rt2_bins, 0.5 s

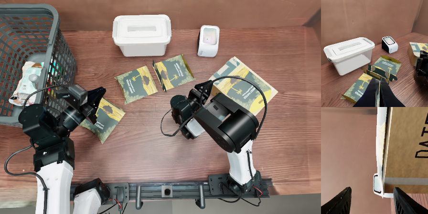R 375 -196 95, 67 -74 -1, -2 0 -100, 49. L 307 189 266, 74 -66 -14, -66 -75 2, 0. Camera 60 29 792, 33 -3 -94, -8 -100 0

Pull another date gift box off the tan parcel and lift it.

0 128 128 128 129 127 129 239 128 128 128 128 128 128 255
